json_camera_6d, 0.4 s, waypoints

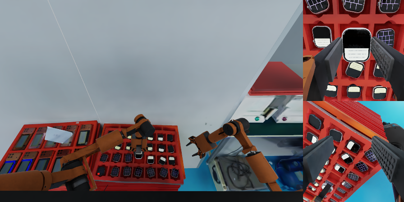R 230 285 840, -25 53 81, 44 81 -39, 54. L -77 325 881, -7 74 67, -100 -4 -6, 40. Base. Camera 926, 0 -69 -72
{"right": {"position": [0.230, 0.285, 0.840], "rotation": [0.862, -0.260, 0.436, 0.441, 0.808, -0.391], "gripper": 0.054}, "left": {"position": [-0.077, 0.325, 0.881], "rotation": [0.018, 0.668, -0.744, -0.997, -0.040, -0.060], "gripper": 0.040}, "base": [0.000, 0.000, 0.000]}

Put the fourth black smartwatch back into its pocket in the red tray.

{"right": {"position": [0.230, 0.285, 0.840], "rotation": [0.862, -0.260, 0.436, 0.441, 0.808, -0.391], "gripper": 0.055}, "left": {"position": [-0.069, 0.326, 0.878], "rotation": [-0.012, 0.668, -0.744, -0.998, -0.056, -0.034], "gripper": 0.029}, "base": [0.000, 0.000, -0.001]}
